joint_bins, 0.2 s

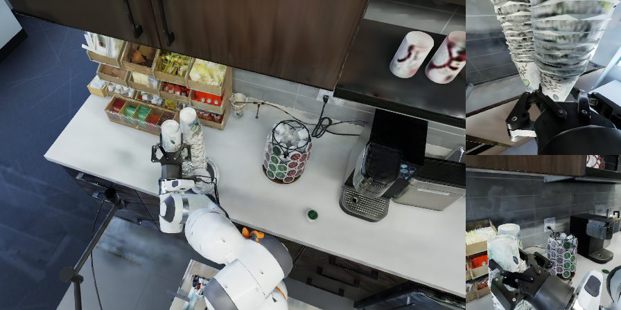R joints 56 -9 5 -145 -145 105 157, 418 460 379, 85 37 36, -42 91 6, 71. Camera -126 11 1337, 49 19 -85, 36 -93 0

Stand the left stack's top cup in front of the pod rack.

129 115 128 132 132 141 118 206
